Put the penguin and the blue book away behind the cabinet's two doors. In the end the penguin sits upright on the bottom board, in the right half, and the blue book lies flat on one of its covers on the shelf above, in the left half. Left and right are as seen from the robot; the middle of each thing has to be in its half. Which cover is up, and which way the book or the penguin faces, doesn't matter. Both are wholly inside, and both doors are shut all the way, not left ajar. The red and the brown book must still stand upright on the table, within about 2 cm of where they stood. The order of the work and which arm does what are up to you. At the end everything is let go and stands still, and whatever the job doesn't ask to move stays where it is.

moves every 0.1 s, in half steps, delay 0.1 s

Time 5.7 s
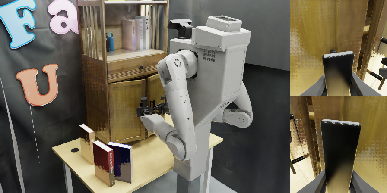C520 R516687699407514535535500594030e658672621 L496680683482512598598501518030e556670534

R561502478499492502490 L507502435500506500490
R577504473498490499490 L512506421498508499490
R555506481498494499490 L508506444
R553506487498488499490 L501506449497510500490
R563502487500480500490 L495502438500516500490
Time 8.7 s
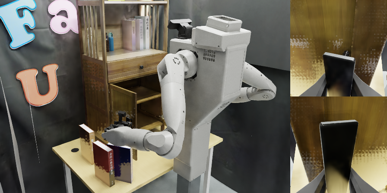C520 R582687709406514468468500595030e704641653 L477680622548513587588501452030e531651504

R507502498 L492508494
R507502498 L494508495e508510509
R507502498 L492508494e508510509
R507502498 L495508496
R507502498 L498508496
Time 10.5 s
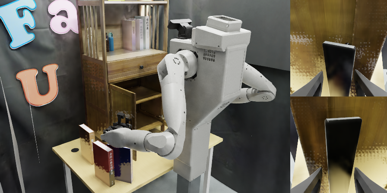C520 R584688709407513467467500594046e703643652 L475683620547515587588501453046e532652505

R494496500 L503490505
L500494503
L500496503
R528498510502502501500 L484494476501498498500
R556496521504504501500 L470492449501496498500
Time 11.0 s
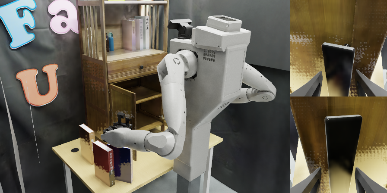C520 R584687710406513467467500594047e703643649 L475681620547513587588501452047e533652505

R545498514e497504463 L477496459e520504504
R535520508511512496495e480522434 L483512473500482500536e557520519
R529530509523522498495 L480514483504466498536
R532534509527526496500 L480514483505458497522
R533538507528524495500e451534396 L483518483503460497505e602530546
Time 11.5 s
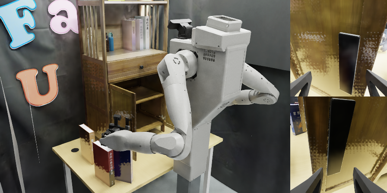C520 R595692714404521482479486597042e699645637 L467681612528511595596501472081e544654509

R528534510528524495500e434546395 L483516486503460497500e605536562
R527534517532526496500e419552391 L478514489506456500500e606538573
R528536523536530491500e413550396 L475512492506452500500e605532577
R530536533539530491500e408548404 L476514491506452500500e602528580
R532532540540530489500e402548415 L476512491506450500500e597522581
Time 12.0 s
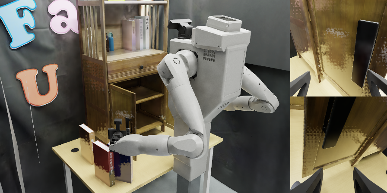C520 R602700718404529504493465593042e687652619 L462684608496509600600501503081e565659520

R531532541537530490500e399548428 L477512494506452500500e588516576
R530528546536528488500e398546441 L478510495504454498500e577508570
R528526547534526487500e402544455 L481508497503456500500
R527526546533524486500 L482504500503460500500
R526526540531520484500 L480504502503460500500e546494539
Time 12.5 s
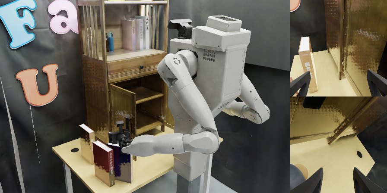C520 R609706729413535533505438578042e669660607 L455687607458507590591501542081e583662536

R537536528528512482500 L479502503500460500500e539490525
R547544519528508479500e490502494 L486504504498464499500
R551550498521500481500e525486498 L488502498500466500500
R554552480514490480500 L492504501501470498500e523486506
R555554475511488481500 L492502504500474500500e511484481
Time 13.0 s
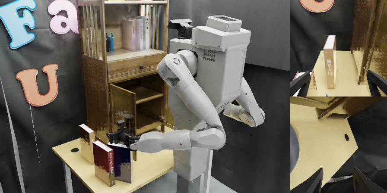C520 R620717732420540545495422562042e664662604 L449688606429506570570499572081e592660545

R549548473512488486500e550474506 L497500500499480502500
R544546466509486489500e568464510 L493500484499474502500
R553554456506480484500 L501504493500474500500e517486496
R542536472502488488500 L503502503501484498500e497484461
R533530476504490493500e560466516 L508498496499490502500
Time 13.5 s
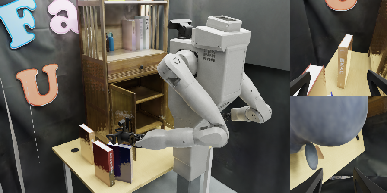C520 R631728725420545540480418554042e673657605 L449688606417507556556498583081e596658546

R533534470509484492500e579454527 L503500471496478502500
R552550460507478485500e582452533 L513504482500474500500e519482495
R553540471502488486500 L514506499501484498500e500482463
R522514492500496494500 L521504481497484500500
R497498503e539474522 L523500457496474502500
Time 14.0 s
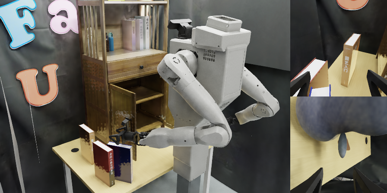C520 R640735719420550534469418548042e686649610 L450688601408507540540501592081e598654541

R492498501e547470529 L534506469501476498500e527470489
R504498501 L534510481503482497500e508472465
R513496506 L521502478497488500500
Re527480517 L512498473497488503500
R490504494e532476521 L516502487500490500500e491484461
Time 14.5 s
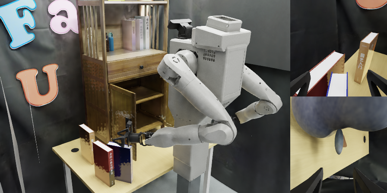C520 R639735720419548534470417547042e691646613 L457690594403508523523500597081e601648536

R498502496 L515504492500492500500e478484442
R509496508 L512502492497498500500e472484437
R502498504 L508500481499494502500
Re523484516 L512500489500494500500
Re523482516 L514502496e481490463
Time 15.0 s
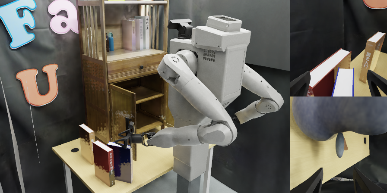C520 R639735719419548534470417547042e694643615 L460690592402508517517500599081e599646529

R501502496 L505500497e474492460
Le477496468
L497496497
hold
hold
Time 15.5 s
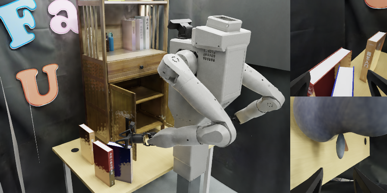C520 R639735719419549533469417547042e696642616 L460690591402508516516500599081e597645526

hold
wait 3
R475512511
R454524521
R436530530
R436526535e485534542
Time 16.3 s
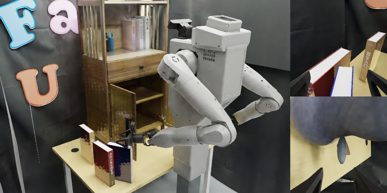C520 R632739721419549533470417548042e694645619 L460690592402508516516500599081e597645526

R449524530e494526542
R458524525
R470520520
R475516518
R482508509500500500495e500506518
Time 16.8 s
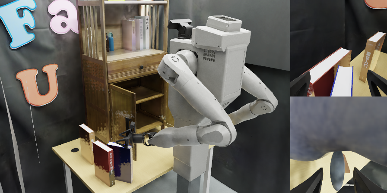C520 R623744726419548533470417547042e692651625 L460690592402508516516500599081e597645526

R493506502500498500495e505498512
R503502500500498500492
R506500502501500498492
R502500501501500498492
R503500500500500500492
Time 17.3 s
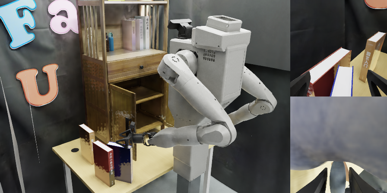C520 R621745726419548533470417547028e691651627 L460690592402508516516500599081e597645526

R503500500500500500492
R500500503500500500492
R500500500500500500492
R500500500500500500492
R499500502500500500492
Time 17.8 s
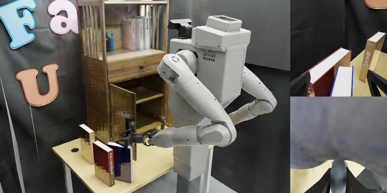C520 R621745726419548533470417547018e692651627 L460690592402508516516500599081e597645526

R500500500500500500493
R500500500500500500493
R500500500500500500495
R499500502500500500506
R503484500
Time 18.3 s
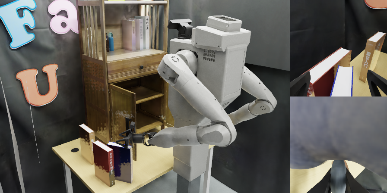C520 R621745726419548533470417547015e692651627 L460690592402508516516500599081e597645526

R504468498
R507456498
R503454497
R500472497
R500490497e510490503
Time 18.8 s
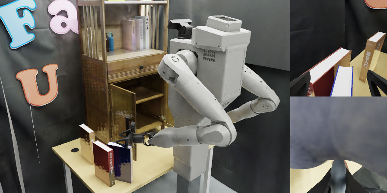C520 R623738726419549533469417547015e694648625 L460690592402508516516500599081e597645526

Re508494506
R497496503
R497496500
R497496500
R497498500
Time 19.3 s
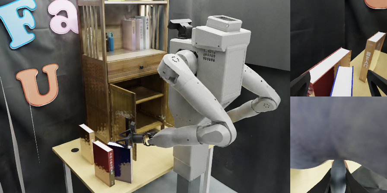C520 R623737727419549533469417547015e695647625 L460690592402508516516500599081e597645526

hold
hold
hold
hold
R493502471 L518510494501498508500
R489504441500496500500 L536520488503498515500
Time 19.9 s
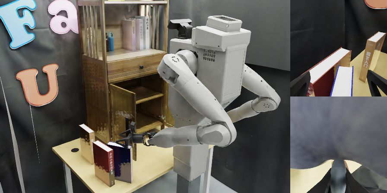C520 R623737726419548534470417546015e695646623 L461689592401504516516500599081e597644525

R489508420 L550536484503498515500e495488481
R480512418498496499500 L540548484501502508500e476490464
R468506429502498501500 L524548494498510506500
R459502434502498504500 L515548489498508506500
R474500460 L511532496e475504479
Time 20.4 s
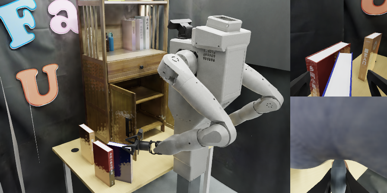C520 R617738710418548531468416545016e695643615 L470699589402496518518499598081e595643522

R475500461499498502500 L505538504500508497500e463506472
R466502450502498501500e475502458 L498546506498514496500
R455498441e471502450 L493556496497512495500
R468500457 L496540499497506495500
R464496459497500503500 L496532502498506496500
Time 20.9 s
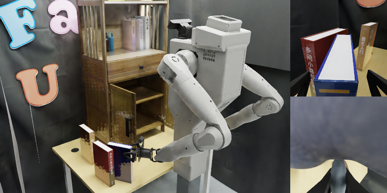C520 R606738696416545530470416545016e690643606 L471711588403500525525501597081e588644517

R459490465500500503500 L496542505500508494500
R444486458502502504500e463504454 L497556503498510493500
R459492465e464506456 L496534499498506496500
R455488473499504504500 L496524502498504496500
R446480481502506504500 L499528504e501512514
